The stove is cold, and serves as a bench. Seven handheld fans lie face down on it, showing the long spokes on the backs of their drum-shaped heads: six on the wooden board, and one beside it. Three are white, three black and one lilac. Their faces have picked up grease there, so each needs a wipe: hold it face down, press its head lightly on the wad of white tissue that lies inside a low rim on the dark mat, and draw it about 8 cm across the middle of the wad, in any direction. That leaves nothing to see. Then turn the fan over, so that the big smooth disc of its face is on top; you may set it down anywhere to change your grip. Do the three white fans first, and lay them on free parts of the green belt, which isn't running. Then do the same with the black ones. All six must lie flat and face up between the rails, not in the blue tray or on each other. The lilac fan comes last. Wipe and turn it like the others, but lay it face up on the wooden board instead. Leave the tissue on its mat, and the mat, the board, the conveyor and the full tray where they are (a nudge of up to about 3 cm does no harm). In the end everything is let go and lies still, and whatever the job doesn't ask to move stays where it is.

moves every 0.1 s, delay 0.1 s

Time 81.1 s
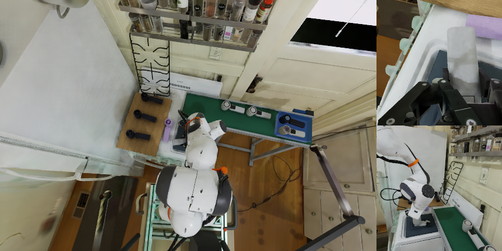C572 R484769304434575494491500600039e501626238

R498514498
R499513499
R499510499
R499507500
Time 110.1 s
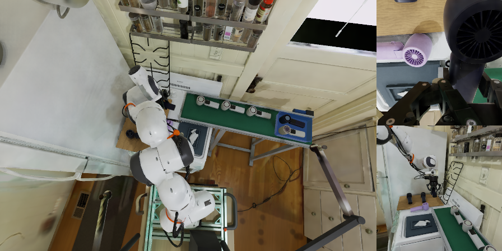C572 R463748359533594488532501595039e476640260

R531494457500502499490
R532494456500503499490
R536494453500503499490
R531494459
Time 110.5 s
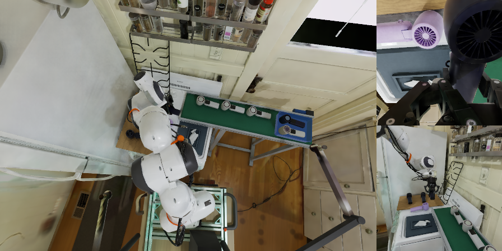C572 R473748348535592486535501594039e480634253

R531494458501502499490
R532494456501502499490
R535494453501503499490
R529494459
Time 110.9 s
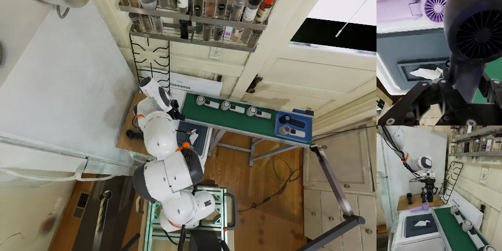C572 R481748340537592484536501593039e483631248

R531494459501503499490
R532494458
R535495455500503499490
R529495460
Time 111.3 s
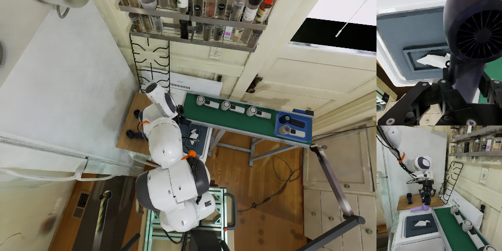C572 R489748331539591483538501592039e487627241

R530494460501502499490
R531494459501502499490
R534495456501502498490
R528495461
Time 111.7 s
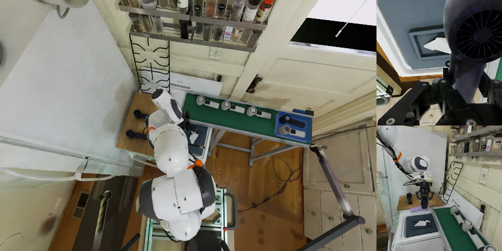C572 R498748322540589481540502592039e490625234

R529495461501502499490
R530495459501503499490
R534496457501503499490
R529496462502503499490
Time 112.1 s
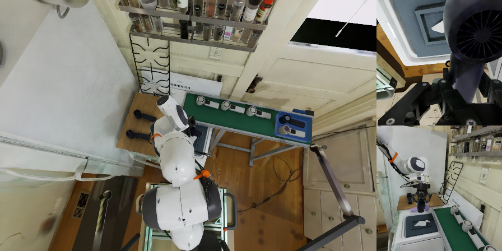C572 R507748312542588479542502591039e494623228

R527504463
R526512464502502499490
R527520462
R521517469
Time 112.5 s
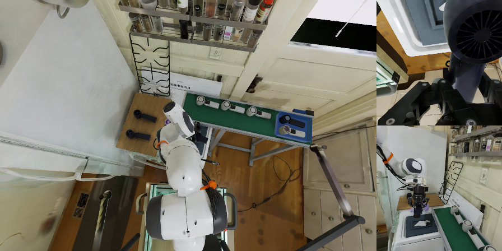C572 R515751304543587478543501590039e496622222

R514524477
R508529485501501500490
R505532489
R505534491
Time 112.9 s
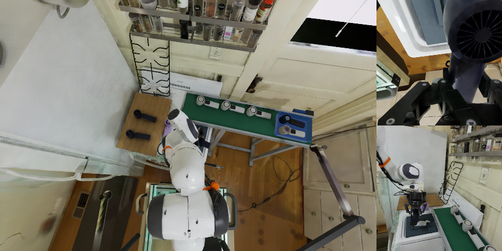C572 R518758299544587478543501590039e497622223

R505527493
R506517495
R505508496
R505502497
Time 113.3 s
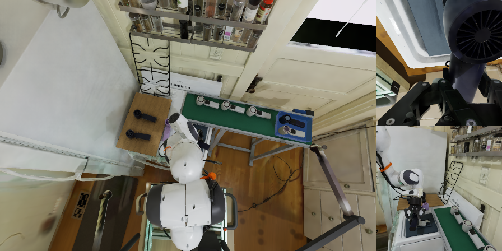C572 R518766297544587478544501590039e496623228

R505499497
R505499498
R505499497
R504505497
R502509497
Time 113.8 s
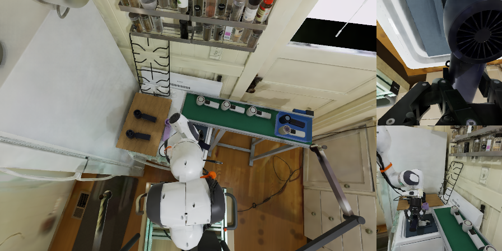C572 R519767297544587478544501590039e496623229

R500513497
R499515497
R499515497
R499514498
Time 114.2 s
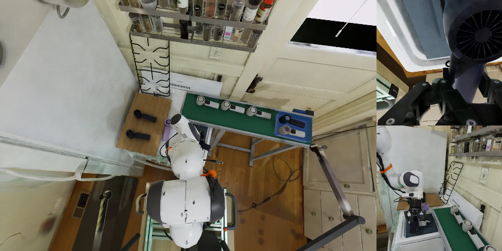C572 R520769297544587478544500590039e496623231

R499513498
R499512498
R499510499
R499507499
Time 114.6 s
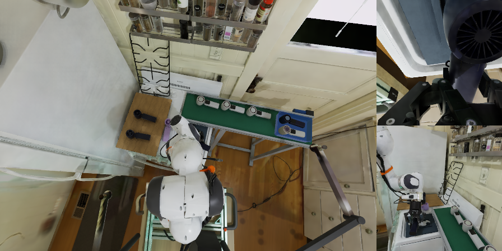C572 R520772297544587478544500590039e495624234

R499506499
R499506499
R499506499
R499506499
R499506499
R499505499
R498503499
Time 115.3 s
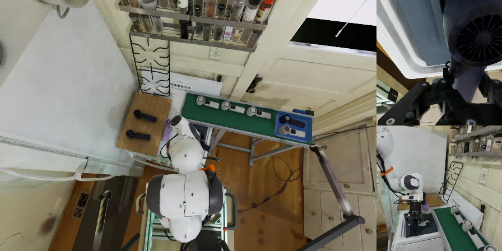C572 R520773297544587478545500589039e495624235

R498501500
R498500500
hold
hold
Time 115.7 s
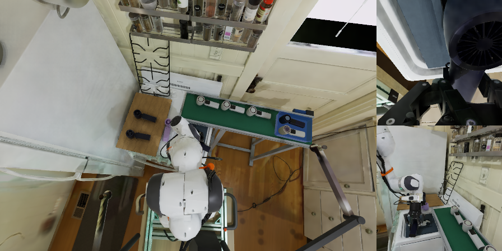C572 R520774296544587478544501590039e495625236

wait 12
R500501500
R500503500
R500503500
R500503500
R500503500
R500503500
R500503500
R500503500
R500502500
R500502500
R500502500
R500502500
hold
hold
hold
hold
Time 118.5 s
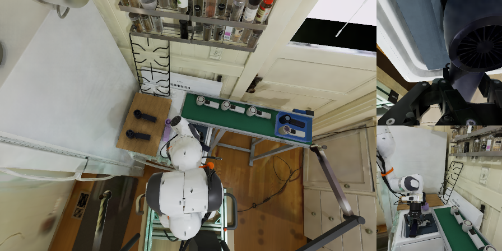C572 R520775296544587478545501590039e495625236

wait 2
R502499505499500497490
R504498509498500494490
R506497517497500494490
R507497523497500493490
R507496530498501495490
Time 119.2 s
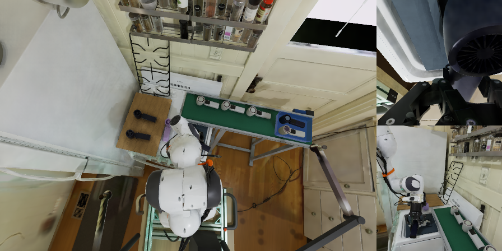C572 R521775298546586476544501590040e494626240

R507496533499501496490
R507496533499501496490
R507496532498500496490
R507496529497500495490
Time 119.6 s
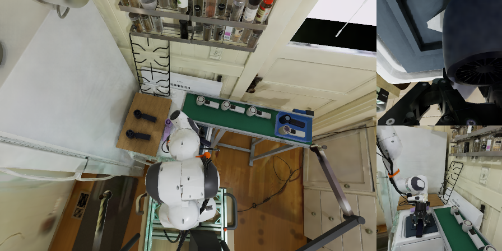C572 R522775306548585477545499590039e493628245

R506497526496500495490
R505497523495500495490
R503498521495500495490
R501498517496500496490
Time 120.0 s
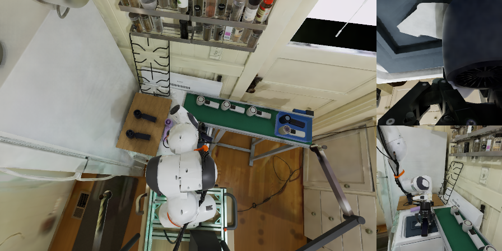C572 R525775313551582476545498589039e492631250

R500498514496500498490
R497485505499500503490
R495472496501500507490
R495452492504500514490
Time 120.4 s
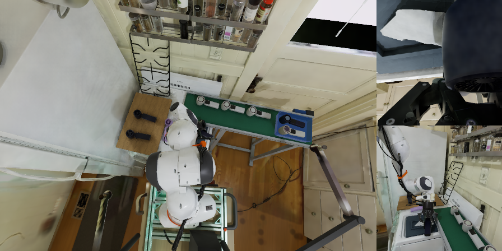C572 R525775317553581475545498589039e492632252

R496434491508500520490
R498427493510499525490
R500428493512498527490
R501442496513496527490
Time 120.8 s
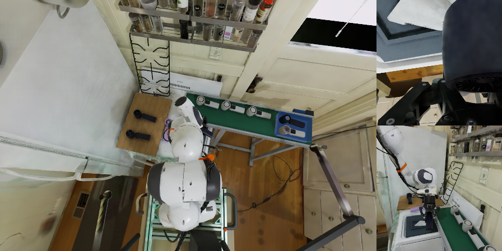C572 R525762320539590480546500589039e495627241

R501457500512495527490
R500472505512494527490
R501482511511493527490
R502488516511492527490
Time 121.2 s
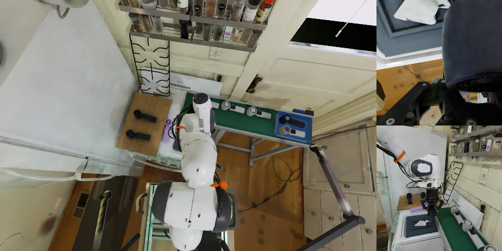C572 R528750323514599493543500590039e500623228

R503490520510492526490
R505490525510492526490
R506492529510492526490
R506493531509491526490
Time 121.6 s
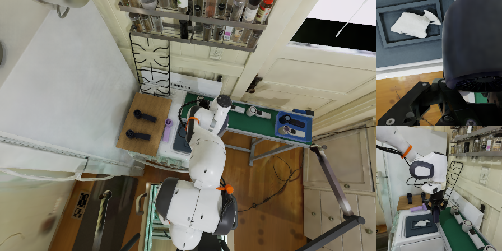C572 R530748329488599505538500592039e502623229

R505493531508491526490
R504492532508491527490
R503491534508491528490
R502492534508491529490
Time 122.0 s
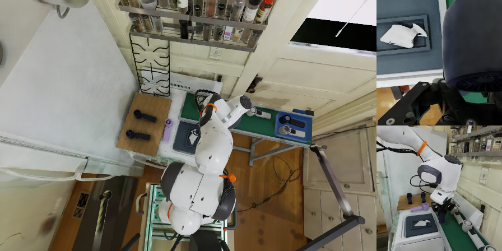C572 R534748337465593513533500594039e505627239

R503494534508491529490
R501502530508492527490
R498507526508493525490
R494509522507494522490
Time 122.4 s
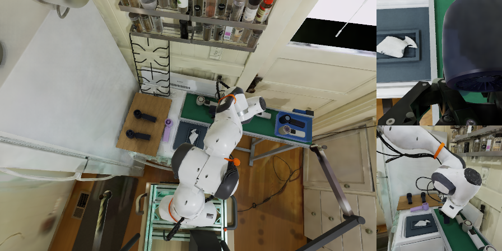C572 R537750344442580516529501596039e510634253

R491502517505495516490
R490493514504495511490
R488484512504496507490
R487481511504497506490
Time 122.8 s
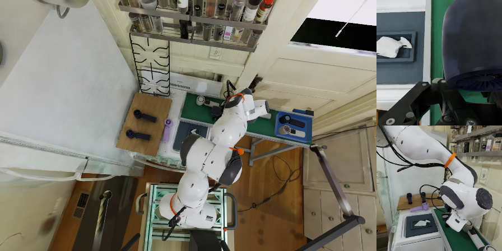C572 R539756346433572516526503597039e516641261

R486481508504498505490
R487482506504498505490
R491484504503498504490
R494492501502499503490
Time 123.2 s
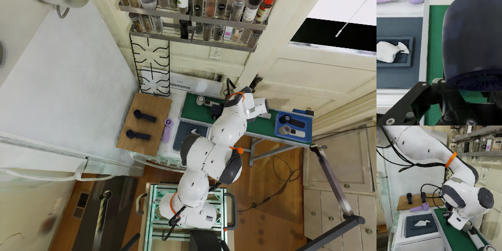C572 R536754348431570516524501597039e516642262

R497500499
R499506498
R499509498
R499512498
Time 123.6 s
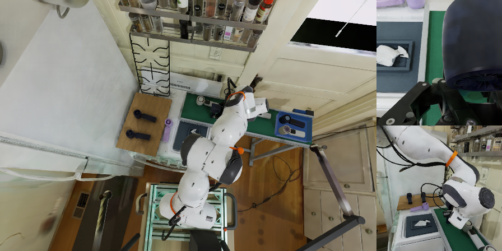C572 R536753349429568517523500597039e516642262

R499514498
R499514498
R500512498
R500509499
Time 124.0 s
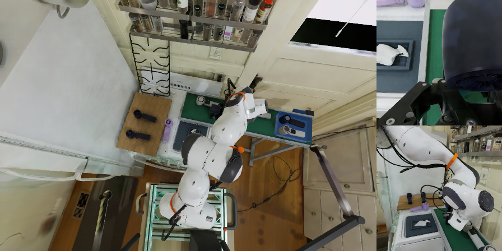C572 R535755349428568516523501597039e517643263

R501507499
R501505500
R501505500
R501505500
R501505500
R501504499
R500504500500501497490
R499503501499501495490
R499503501499501495490
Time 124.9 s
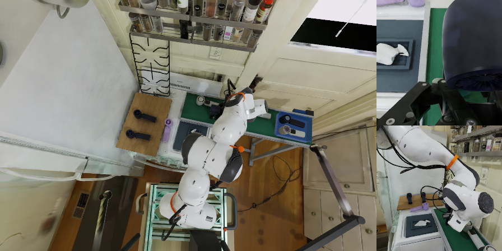C572 R535756349428568516523501597039e517643263

R499503501499501495490
R499503501499500495490
R499503501499500496490
R499502500499500496526
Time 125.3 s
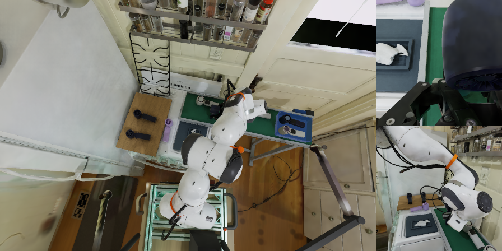C572 R535756349429568517524500597039e517643263

R499502500499500496526
R499501500499500496536
R497499498498499497528
R504476495497499497530
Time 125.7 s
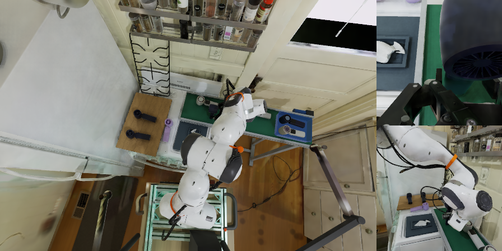C572 R535757350431570518524499597066e516642262

R513454492497500495520
R514437492495500489510
R511427491494500485500
R502435491493500480500
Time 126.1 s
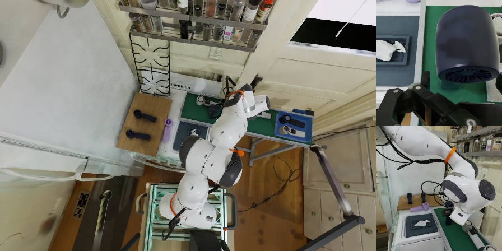C572 R539748350435574517524498597086e515639258

R496448492492500477500
R495468492492500475500
R495483490491501474500
R498494489491501474500
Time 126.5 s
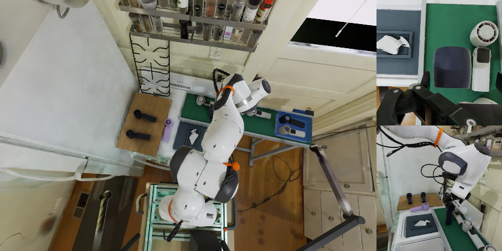C572 R539731351457590511522498597086e508631248

R500499488492502474500
R502500488492502474500
R502499488492502474500
R502498489493501474500
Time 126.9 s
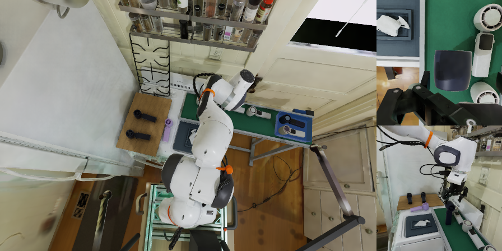C572 R539731351480598505522500597086e503628244

R503497490493501474500
R503497490493501474500
R503497491494502474500
R504498491494502474500
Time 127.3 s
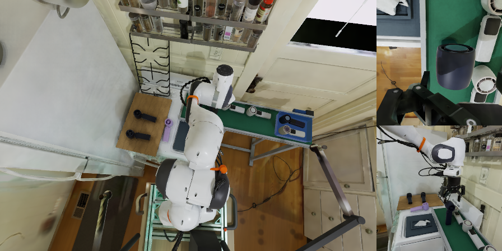C572 R539731350506600498522500598086e500627242

R504498492494502474500
R505498492494501474500
R506497492493502473500
R507498492492502473500
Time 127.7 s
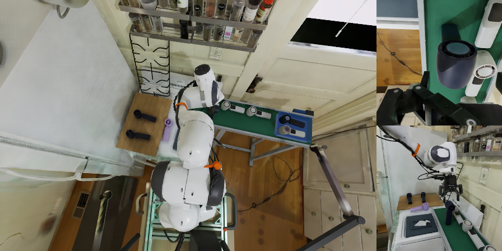C572 R538730350535594493522499598086e496627243

R508498493492503472500
R509499495492503471500
R510498497492503471500
R510501499492502472500
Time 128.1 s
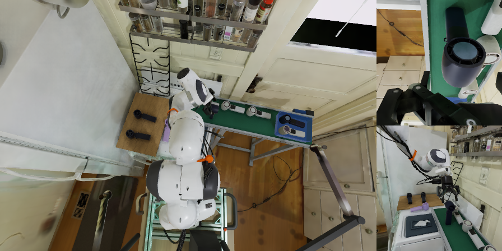C572 R538731348554583488522500598086e493629245

R511502501493502472500
R511505502495502478500
R510505503496503484500
R511503503498503489500
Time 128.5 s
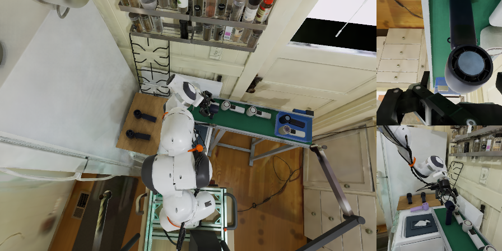C572 R538736347571568484521501598086e488632251

R511499503498502492500
R511498502498502492500
R510498501499502493500
R509499501499502493500
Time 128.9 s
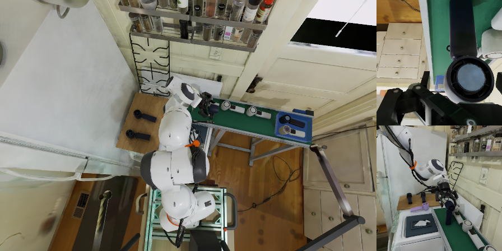C572 R539738347573566483522501597086e487634255

R509497502499502493500
R508494502499501494500
R508492503499501494500
R507491503499501495500
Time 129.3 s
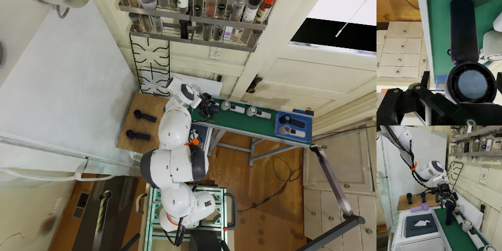C572 R539740347574565482523501597086e486635256

R507491502499501495500
R507491502499501495500
R506493501499501495500
R504495501499501497500
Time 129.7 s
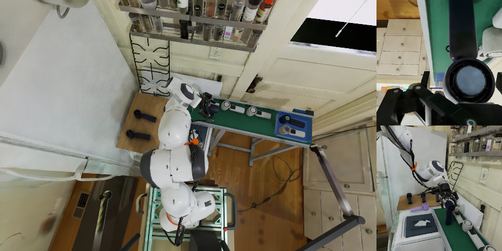C572 R540738348576563482523501597086e486635256

R503498500
R502499500
hold
hold
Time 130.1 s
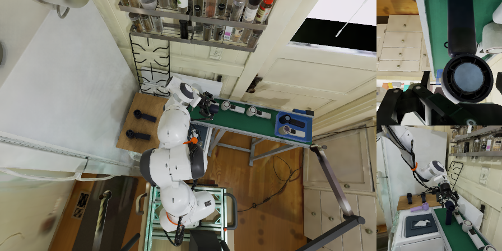C572 R541738348577561481524501597086e485635257

hold
hold
hold
R499500499500500500460
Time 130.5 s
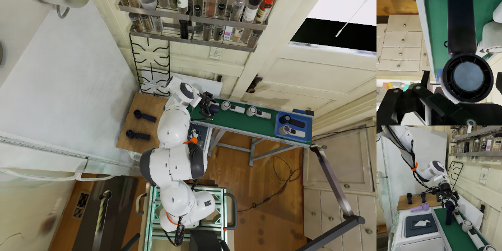C572 R541737348577561481524501597086e485636257

R500500499500500500460
R500500499500500500460
R500500499500500500460
R500500499500500500460
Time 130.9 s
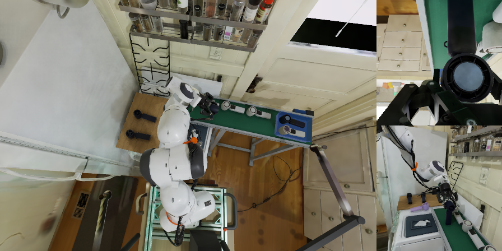C572 R541737348577561481524501597056e485636257

R500500499500500500460
R500500499500500500460
R500500499500500500460
hold
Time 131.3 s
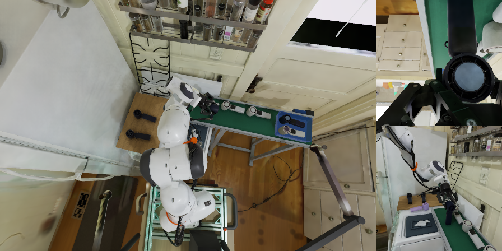C572 R541737348577561481524501597056e486635256

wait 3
R505489498502500508490
R510478497504500516490
R524477494505500522490
R535480491506499525490
R538486488506499524490
R539496486506498523490
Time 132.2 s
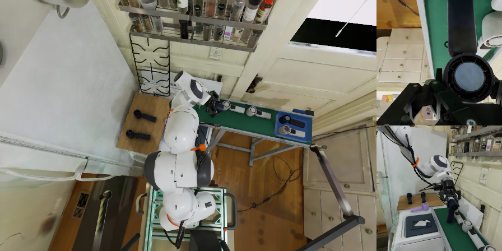C572 R549732347566573482525501597056e491632252

R536503487506498523490
R533506489507498521490
R535507490507498521490
R536507491507498521490
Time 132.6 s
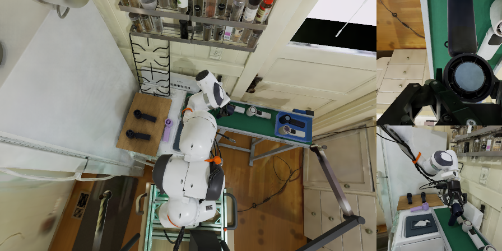C572 R563733342549586485526502597056e499629246

R536506492507498521490
R538506493508498520490
R540506495508498520490
R540507497508498519490
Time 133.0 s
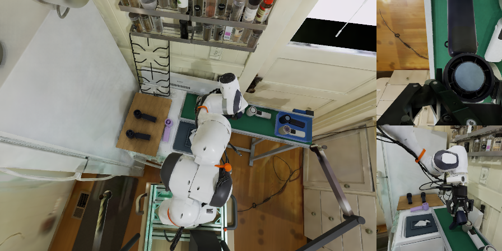C572 R575736337530595489525503597056e504629245

R543508499507498518490
R546510502507499517490
R547512504507499517490
R548514503506499517490
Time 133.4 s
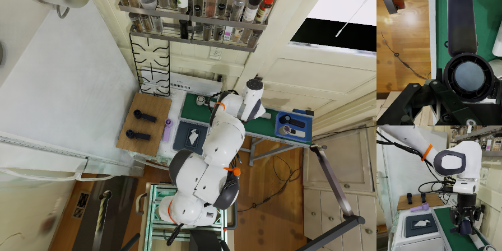C572 R585739333514599494525502597056e509630246

R547515503506499518490
R547515504506499518490
R545518505506499519490
R545522505507499520490
